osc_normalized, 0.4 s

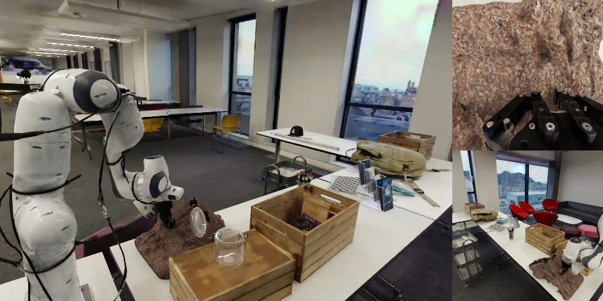R 411 187 81, 15 -1 -99, 0 100 -1, 24. Camera 22 -729 705, 57 78 -26, 81 -59 3

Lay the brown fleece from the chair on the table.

[0.003, 0.003, 0.005, 0.000, 0.000, 0.000, 0.91]
